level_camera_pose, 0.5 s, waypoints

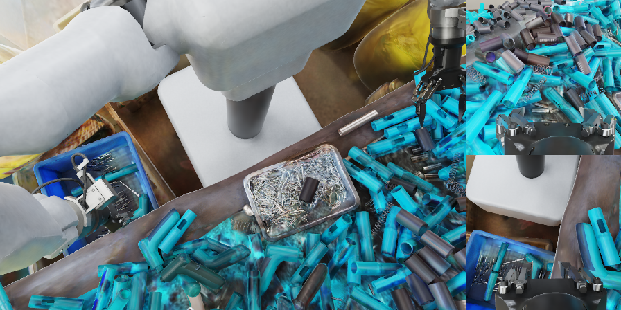R -251 895 24, 15 98 13, 66 0 -75, 41. L 465 819 210, 14 56 -81, -98 -3 -19, 88. Camera 973, 0 99 16, 100 0 0
R437724256515598513566500425041 L616705303514556419402497481088

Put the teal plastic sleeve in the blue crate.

R464721238508599511579500439042
